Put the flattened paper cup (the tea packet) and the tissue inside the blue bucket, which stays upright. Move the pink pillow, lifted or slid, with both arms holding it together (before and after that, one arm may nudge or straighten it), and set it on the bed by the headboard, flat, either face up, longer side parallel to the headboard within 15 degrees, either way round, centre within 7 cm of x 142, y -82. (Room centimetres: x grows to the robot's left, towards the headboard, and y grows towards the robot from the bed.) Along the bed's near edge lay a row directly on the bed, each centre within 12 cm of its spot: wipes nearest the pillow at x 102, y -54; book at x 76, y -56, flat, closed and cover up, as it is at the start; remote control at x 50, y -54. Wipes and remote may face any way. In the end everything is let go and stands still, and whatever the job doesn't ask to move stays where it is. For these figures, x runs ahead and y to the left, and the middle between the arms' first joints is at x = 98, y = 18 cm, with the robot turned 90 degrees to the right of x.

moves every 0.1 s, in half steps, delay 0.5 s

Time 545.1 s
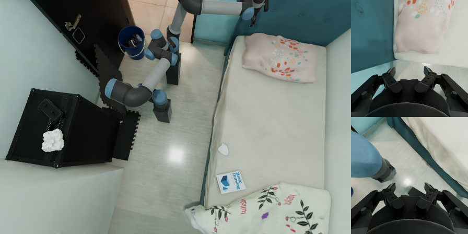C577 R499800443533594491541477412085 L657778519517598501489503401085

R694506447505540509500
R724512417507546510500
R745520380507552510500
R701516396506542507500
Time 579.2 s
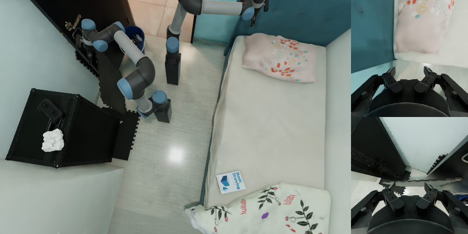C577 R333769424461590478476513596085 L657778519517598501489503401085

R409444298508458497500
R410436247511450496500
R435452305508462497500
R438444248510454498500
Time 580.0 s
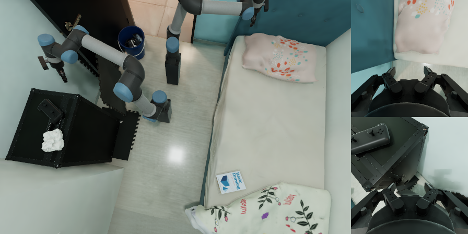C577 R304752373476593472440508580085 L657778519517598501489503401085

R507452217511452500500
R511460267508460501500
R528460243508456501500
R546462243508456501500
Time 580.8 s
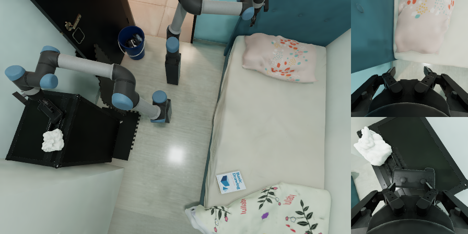C577 R299742318486595472416504555085 L657778519517598501489503401085

R545484367504478502500
R531490409504484502500
R520494445502492501500
R508498471
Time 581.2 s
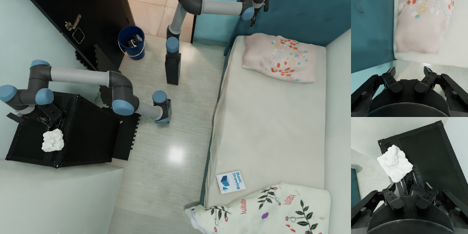C577 R305738292490596473409502541085 L657778519517598501489503401085

R503500484
R500500491
R499500493
R498500495
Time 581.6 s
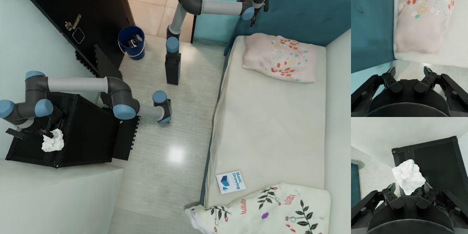C577 R310736277491596474406501533085 L657778519517598501489503401085

hold
hold
hold
hold
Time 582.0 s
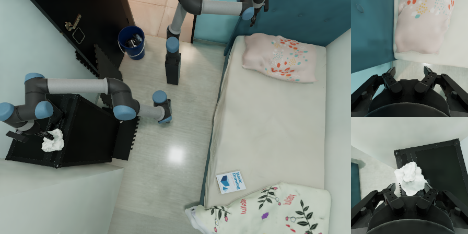C577 R311736276491596474405500533085 L657778519517598501489503401085

hold
R498510495
R495518487500502500500
R491528481500504500500
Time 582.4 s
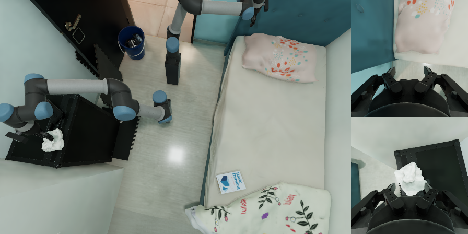C577 R310736275491596474406500533085 L657778519517598501489503401085

R490534474500506500500
R491534476500506500500
R491538476
R492542479
R493546482
R495548482
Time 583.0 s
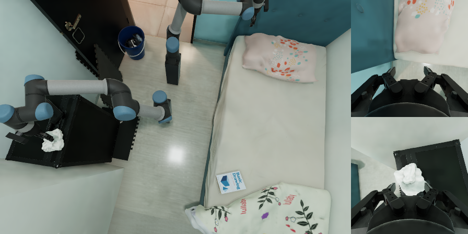C577 R310738274491596474406500534085 L657778519517598501489503401085

R496544485
R498540486500502500500
R498530490
R500526491
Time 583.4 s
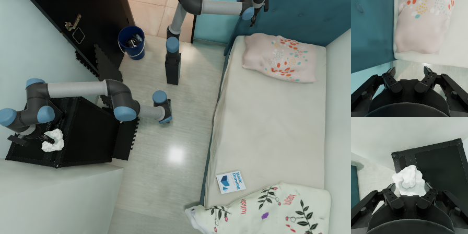C577 R309742271490596474406500535085 L657778519517598501489503401085

R501522494
R502518495
R502514496
R503508497
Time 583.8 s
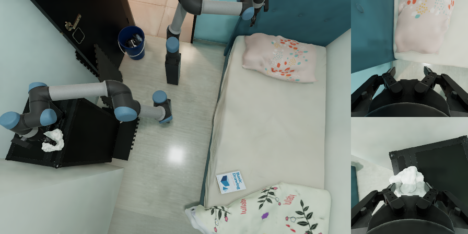C577 R308748269491596474407500536085 L657778519517598501489503401085

R503504499
R503500499500500500460
R503498499500500500460
R502496501500500500460
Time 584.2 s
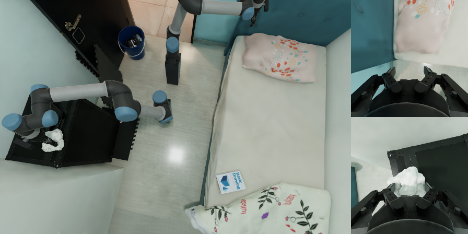C577 R307751268491596475407500536085 L657778519517598501489503401085

R502496501
R502496501500500500460
R502498501500500500460
R502500501500500500460
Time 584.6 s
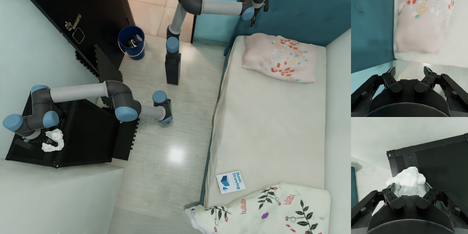C577 R307751268491596475407500536085 L657778519517598501489503401085

R500502500500500500460
R500490500500500500460
R500478500
R500472500
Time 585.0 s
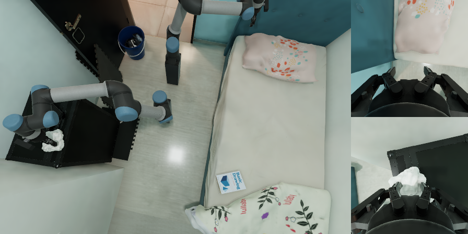C577 R308751268490596474407500536061 L657778519517598501489503401085

R500464500500500500460
R498460499500500500460
R498464499500500500460
R498474499
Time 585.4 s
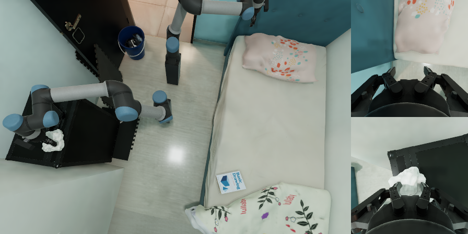C577 R308750268490596474407500536057 L657778519517598501489503401085

R498484499
R498492499
R496496498
R496500498
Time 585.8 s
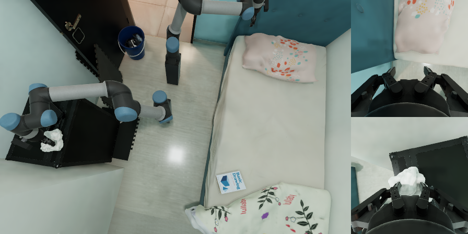C577 R308746268490596474407500536056 L657778519517598501489503401085

hold
hold
hold
hold
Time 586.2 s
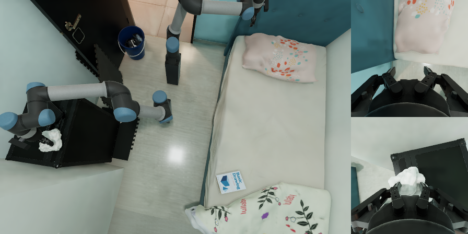C577 R308744268490596474407500536056 L657778519517598501489503401085

hold
hold
R509498495500498500490
R531498479500490500490
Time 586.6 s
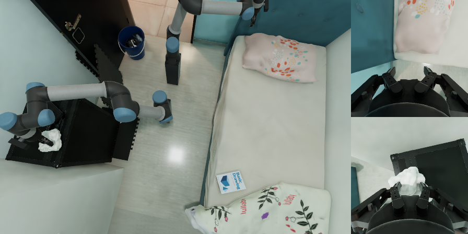C577 R308744268490596474407500536056 L657778519517598501489503401085

R568498454500480500490
R615498426499466497490
R671498400499452497490
R725500381497438497490
R691500403497448497490
R730506400497440497490
R772514403497430497490
R726512424496442498490
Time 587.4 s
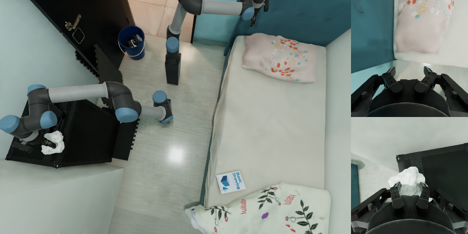C577 R316744261493596474404501527056 L657778519517598501489503401085

R776522429495430498490
R709516452496448498490
R763528458495434496490
R704524474497450497490
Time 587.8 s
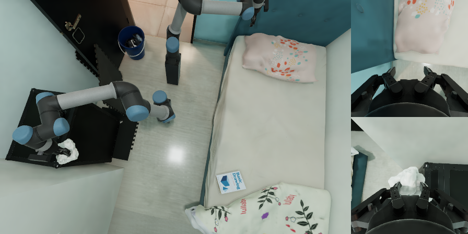C577 R342745248502596472400503503056 L657778519517598501489503401085

R765538483495434496490
R706532492495450496490
R770548507493434495490
R709538511495448498490
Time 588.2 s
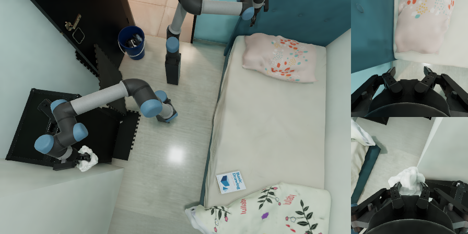C577 R371747240510596472403504477056 L657778519517598501489503401085

R768556532493434495490
R707546532493448497490
R759566557492434494490
R699552550493448495490
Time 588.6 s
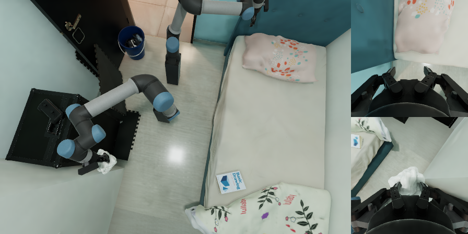C577 R399751237518595474411505455056 L657778519517598501489503401085

R745574579492434494490
R687558567493450495490
R726580597492438494490
R751598626491428492490
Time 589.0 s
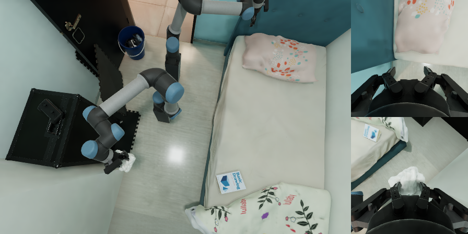C577 R427757240526594477425505434056 L657778519517598501489503401085

R704584607492442492490
R717598633491434492490
R711606647491434492490
R663586622492448492490
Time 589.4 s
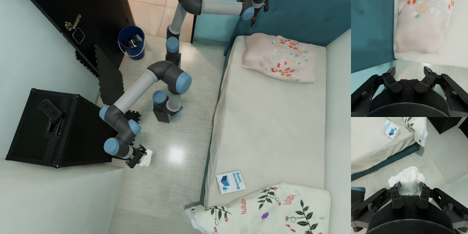C577 R453764248533593482443504418056 L657778519517598501489503401085

R661592632492446492490
R646592634492448492490
R636592634492450492490
R616584623492454492490
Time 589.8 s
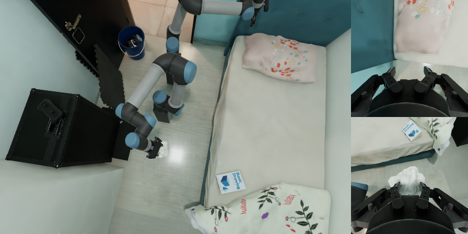C577 R480775262540591488467502406056 L657778519517598501489503401085

R586566597494466493490
R557546564498476495490
R533528539499486497490
R517516521499494497490
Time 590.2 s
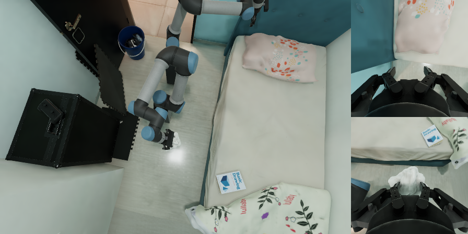C577 R499786277545589495489500401056 L657778519517598501489503401085

R509508510
R504504506
R502502505
hold
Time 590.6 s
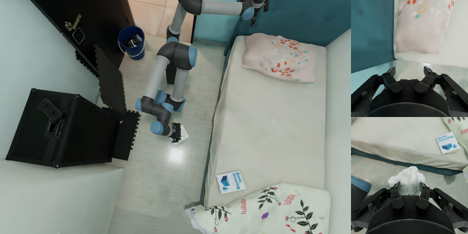C577 R509794288547588500503498400056 L657778519517598501489503401085

hold
R503500499502498501490
R509498495
R522494490503492503490
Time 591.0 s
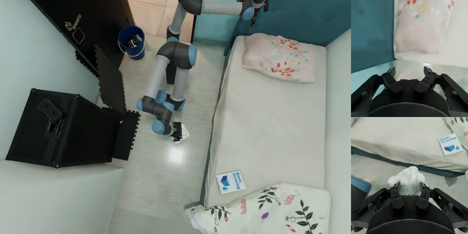C577 R510794289548588500504498400056 L657778519517598501489503401085

R537490481504488506490
R558484473503484508490
R581482466504480511490
R607482460504476511490
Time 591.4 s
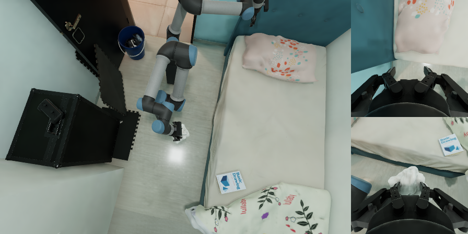C577 R510795290548588500504498400056 L657778519517598501489503401085

R635486457503472512490
R666490460502468514490
R700498468502466514490
R734508480502462516490
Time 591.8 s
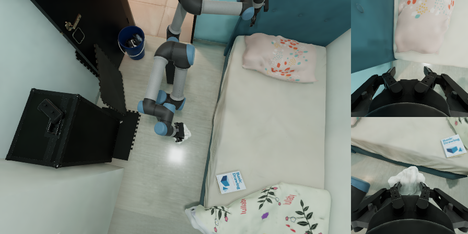C577 R515794288546589504509500400056 L657778519517598501489503401085

R768520502500462515490
R714518509499470513490
R738528535497470512490
R760540564495468511490
